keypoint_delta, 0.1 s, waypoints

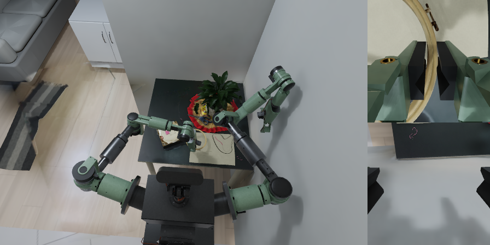R 447 985 566, 0 100 -1, 10 1 100, 75. L 83 1285 553, 15 99 1, -24 4 -97, 9. Camera 1360, 1 86 51, 100 -1 0

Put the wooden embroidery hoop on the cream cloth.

L581514477546488494540490477
